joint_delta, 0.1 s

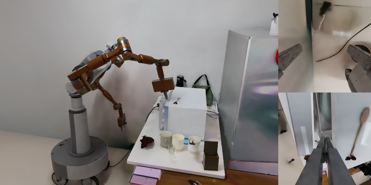R joints 76 79 -43 -66 121 63 -26, 838 -126 274, 25 7 -97, 97 -8 25, 0. L joints 73 99 -95 -82 11 46 -17, 299 469 -369, 10 2 -99, 2 -100 -2, 84. Base. Camera 1026 -1877 954, -21 92 -34, 97 22 0

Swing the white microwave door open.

R481496504493481485512500 B500500500
